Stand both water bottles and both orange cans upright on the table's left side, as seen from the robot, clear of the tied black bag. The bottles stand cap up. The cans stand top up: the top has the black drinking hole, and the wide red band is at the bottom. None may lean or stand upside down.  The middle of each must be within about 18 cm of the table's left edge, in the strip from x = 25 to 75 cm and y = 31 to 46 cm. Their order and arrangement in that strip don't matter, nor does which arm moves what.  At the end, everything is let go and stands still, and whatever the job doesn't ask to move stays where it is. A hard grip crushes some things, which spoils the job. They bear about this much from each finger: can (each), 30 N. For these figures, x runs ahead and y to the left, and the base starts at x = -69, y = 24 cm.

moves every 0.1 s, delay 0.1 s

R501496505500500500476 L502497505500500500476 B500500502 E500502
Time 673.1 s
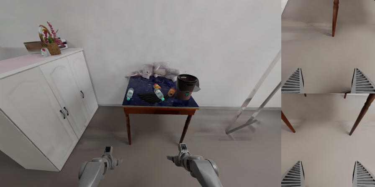C533 R572716357501582557600499499119e553614231 L449719343495590544600502507119e436614231 E500533

R501493511500499499476 L505494510500501500476
R504484524501494495491 L511484522502506503490
R505477533501489492500 L515476531503510505500
R509472537501480485500 L514467536506519510500
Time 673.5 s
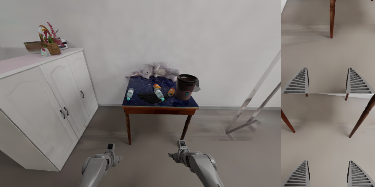C533 R572711365501582557600494507094e558614236 L454714349496589546600505499094e434613235 E500533

R512469537501474479500 L513462537508527515500
R517470532501472476500 L506464531509530519500
R517471529501471475500 L502465528509530522500
R518472526501471475500 L502464526509530523500
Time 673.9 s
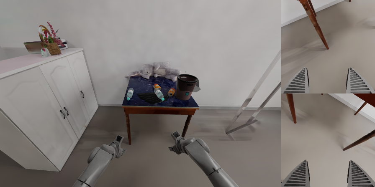C533 R569700377502582557582465546095e575613246 L460702360498582557587530461094e422609246 E500533

R519471527501472475500 L501463526508530523500
R518470526500472475500 L500464524507529524500
R518468526499473476500 L498464525507528526500
R519465526499474477500 L497464524506527526500
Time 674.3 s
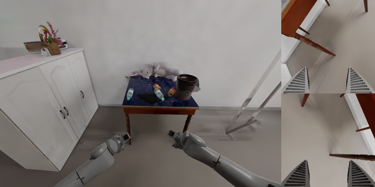C533 R568693383506582557540446574095e594605257 L463690366499576565548558434094e408600260 E500533

R517464527500473477500 L495463525506526525500
R514464526499472477500 L495462525505527525500
R513464524497472476500e525467525 L498462524504528525500
R512462523497472476500e522468522 L499462525504528525500
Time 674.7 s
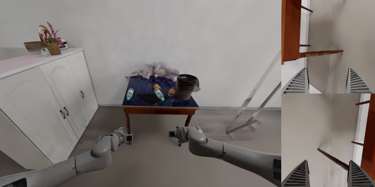C533 R570684388511582556488445583095e607592268 L462679372500573569495568427094e401586276 E500533

R509466517496471477500 L500464523504529525500
R509466516495471478500 L502466520503529525500
R510467513494472478500 L502469517501528524500
R510466510494473479500 L502472514501528523500
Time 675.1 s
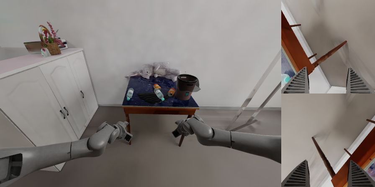C533 R571676389515583553439465571095e615580274 L463667378504572569444559442094e397572286 E500533

R510464508494474480500 L502474513501528523500
R514457502496481485500 L501478510500527522500
R516452497498488490500 L501478510500527521500
R517455490499495495500 L500479509499526521500
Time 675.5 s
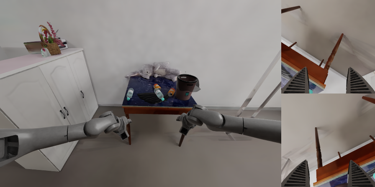C533 R576662386518584552416485552095e621569274 L465658383509575566411535471094e395561292 E500533

R515460485 L501478508499526520500
R511473486 L502479508500522517500
R508484490 L502481506500518513500
R503492496 L502486502500511508500
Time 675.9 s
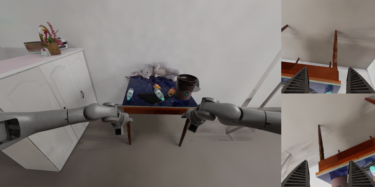C533 R580651381518583552416486552095e626562270 L466651385510578561401512501094e396552296 E500533

R501496499 L502490499501506504500
R500498500 L502496498501502502500
hold
hold
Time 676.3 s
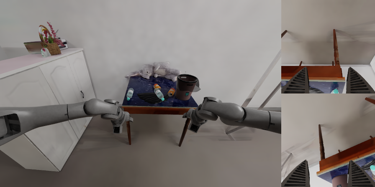C533 R581651380519583552416486552095e626561269 L467648385510578562401509506094e396550297 E500533

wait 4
B505500499
B510501499
B515501499
B519502499
B521502500
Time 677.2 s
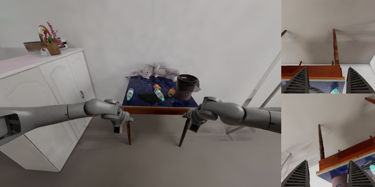C533 R580650381518583552416486552095e626561270 L467648386510578562401508506094e396550298 E500533

B522502500
B523503500
B523503499
B523503499
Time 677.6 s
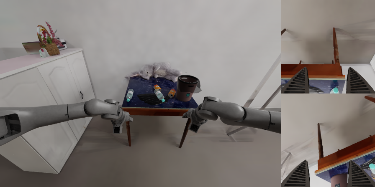C533 R579641382519583552416486552095e624552270 L465639387510578562401508506094e394541299 E500533

B522503499
B522503499
B522503499
B522503499
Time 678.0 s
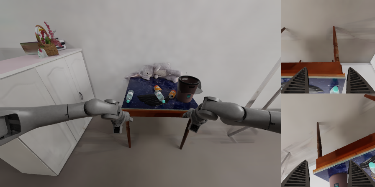C533 R582644380518583552416486552095e628555269 L469642385510578562401508506094e398544297 E500533

B522503499
B522503499
B522504499
B523504499
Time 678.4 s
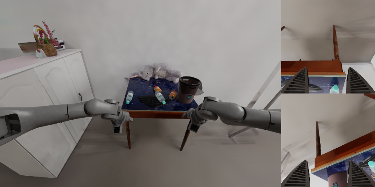C533 R582644382519583552416486552095e628555270 L469642387510578562401508506094e397544299 E500533

B523504499
B523503499
B523503499
B522503499
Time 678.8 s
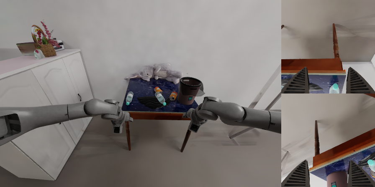C533 R582646383518583552416486552095e628557271 L468644387510578562401508506094e397546299 E500533

B522503499
B522503499
B522503499
B522503499
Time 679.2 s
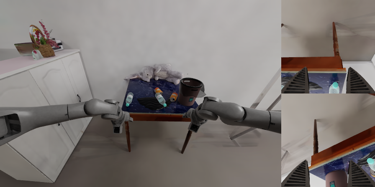C533 R583644385518583552416486552095e628555273 L469642389510578562401508506094e398544301 E500533

B522503499
B522504499
B522504499
B523504499
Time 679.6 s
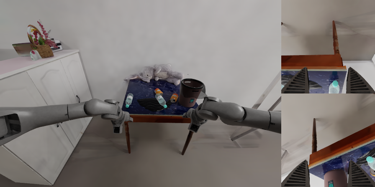C532 R581643380518583552415486552095e628554269 L468641385510578562400508506094e397543296 E500533

B523503499
B523503499
B522503499
B522503499
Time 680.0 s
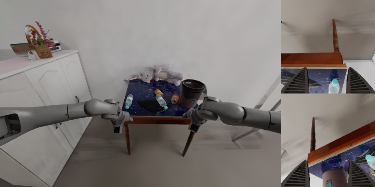C532 R585647381518583552415486552095e631558270 L471645386510578562401508506094e400547298 E500533

B522503499
B522503499
B522503499
B522503499
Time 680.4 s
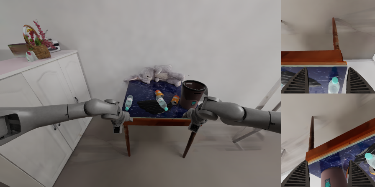C533 R584647383518583552415486551095e631558271 L471645387510578562400508505094e400547298 E500533

B522504499
B522504499
B523504498
B523503499
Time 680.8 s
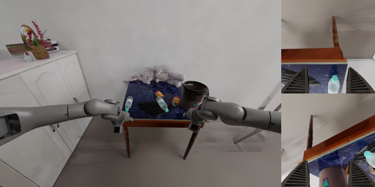C532 R582645377519583552416486553095e627556265 L469643384511578562401508507094e396545297 E500533

B523503499
B523503499
B522503499
B522503499
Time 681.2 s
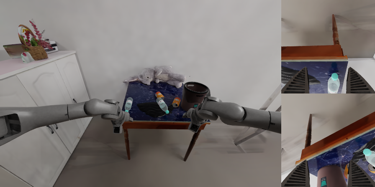C533 R583646381519583552416486552095e628557269 L469644386510578562401508506094e398546298 E500533

B522503499
B522503499
B522503499
B522504499
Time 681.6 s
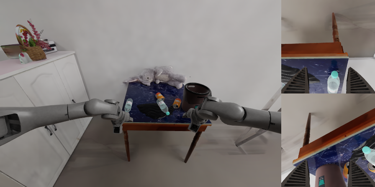C533 R585648380519583552416486552095e630559268 L471646385510578562401508506094e400548297 E500533

B522504499
B522504498
B522503498
B523503499
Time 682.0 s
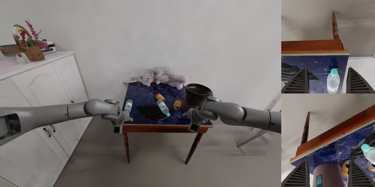C533 R582643379518583552415486551095e629554268 L468641383510578562400508505094e398543294 E500533

B523503499
B523503499
B522503499
B522503499
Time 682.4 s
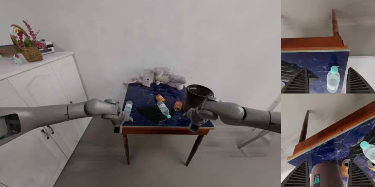C533 R583645382519583552416486552095e628556270 L470643388511578562401508507094e398545300 E500533

B522503499
B522504499
B522504499
B522504499
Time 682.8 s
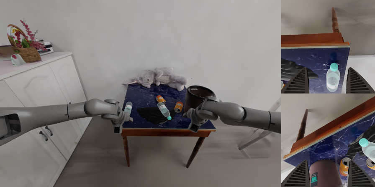C533 R584646383518583552415486552095e630557272 L470644388510578562400508506094e399546299 E500533

B522503499
B522503499
B523503499
B523503499
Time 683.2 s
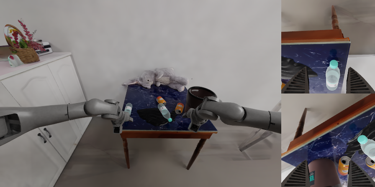C534 R585646377518583552416486552095e631557265 L471644382510578562401508506094e400546294 E500533

B523503499
B523503499
B522503499
B522503498
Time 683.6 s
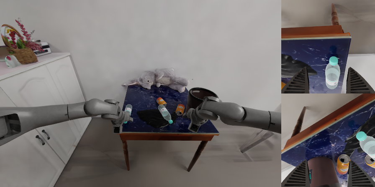C533 R582646385518583552415486551095e629557273 L469644389510578562400508505094e398546301 E500533

B522504498
B522504499
B522504499
B522503499
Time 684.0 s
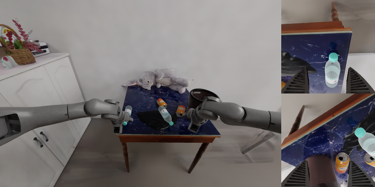C532 R583644384518583552415486552095e630555272 L470642388510578562401508506094e399544300 E500533

B522503499
B522503499
B522503499
B522503499
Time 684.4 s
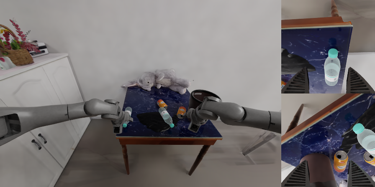C532 R583642386518583552416486552095e629553274 L470640391510578562401508506094e398542303 E500533

B523503499
B523504499
B523504499
B522504499
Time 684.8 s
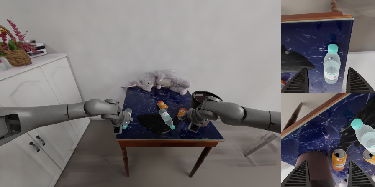C533 R582647381519583552416486553095e627558268 L469645387511578562401508507094e397547299 E500533

B522503499
B522503499
B522503499
B522503499
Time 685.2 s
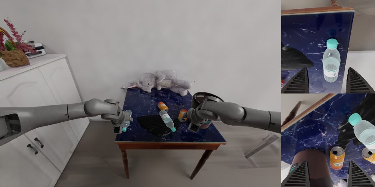C533 R585648380518583552416486552095e630559268 L471646385510578562401508506094e400548297 E500533

B522503499
B522503499
B522503499
B523504499
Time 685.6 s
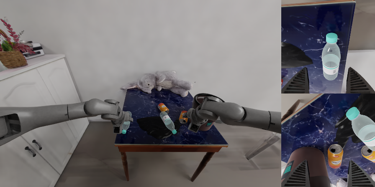C533 R584644380519583552416486552095e629555268 L470642386511578562401508507094e399544298 E500533

B518503499
B513503499
B508502499
hold
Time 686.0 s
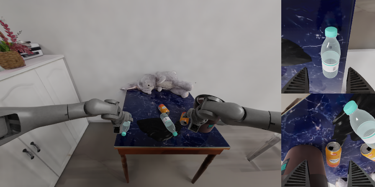C533 R585646380519583552416486553095e629557267 L471643387511578562401508508094e399546299 E500533

hold
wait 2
L499504502
L499509504
L498521509
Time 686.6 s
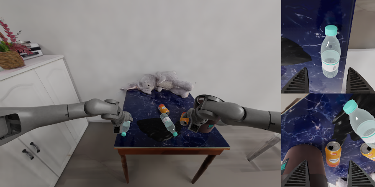C533 R585646379519583552416486553095e629557267 L471645387511578562401508508094e400547300 E500533

L497531512
L497536514
L498536515
L500529512499499500495
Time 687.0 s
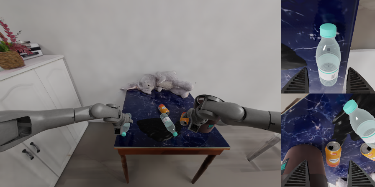C533 R585646379519583552416486553095e629557267 L470657394511578562401508508094e404551302 E500533

L501522509499499500495
L502514507499500500492
L501509504500500500492
L500505501500500500492
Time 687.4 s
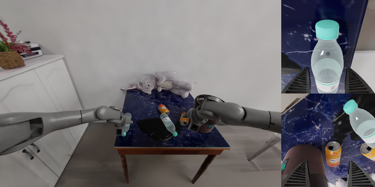C533 R585646379519583552416486553095e629557267 L470663397511578562401508507082e408554304 E500533

L500504499499500500492
L500502499500500500492
L501501498500501500492
L500501498500501500492
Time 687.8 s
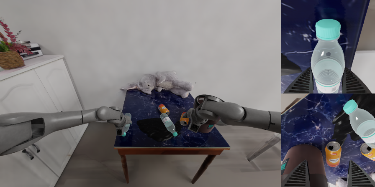C533 R585646379519583552416486553095e629557267 L471663397511578562401508507070e408555304 E500533

L499502499499500500492
L500501499499500500492
L500501499500500500495
L500497498500500500495
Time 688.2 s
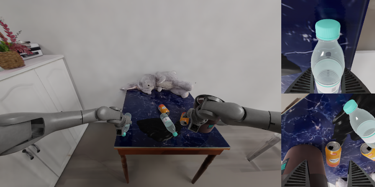C533 R585646379519583552416486553095e629557267 L470663397511578562401508507068e408554304 E500533

L500493499500500500506
L500485500
L499478502
L499480502
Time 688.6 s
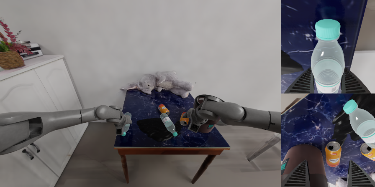C533 R585646379519583552416486553095e629557267 L471659396511578561401508507068e407553304 E500533

L499484502
L499491502
L499495503
L499497502
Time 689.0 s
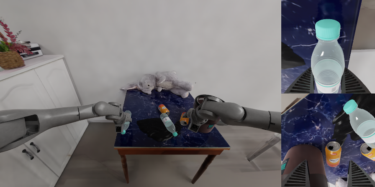C533 R585646379519583552416486553095e629557267 L470656397511578561401508507068e405551304 E500533

L499497502
L499498502
L499498501
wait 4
L500495504
L500490507500499499500
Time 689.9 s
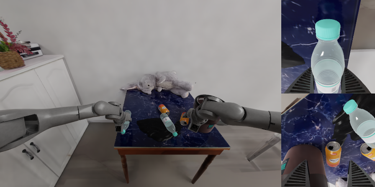C533 R585646379519583552416486553095e629557267 L470655397511578561401508507068e405550303 E500533

L499483517501494493500
L499478524501489488500
L496480529502482480500
L497485529502477474500
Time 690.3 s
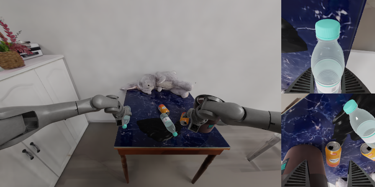C533 R585646379519583552416486553095e629557267 L470646406516575564404526493068e404550303 E500533

L494493524500475473500
L495496521499475472500
L496499520499475471500
L496501519498476471500
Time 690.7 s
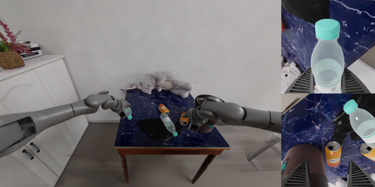C533 R585646379519583552416486553095e629557267 L469642415522567571431562462067e402555299 E500533

L498503518497476472500
L498502518496476472500
L500503517495476471500
L500505518495476471500
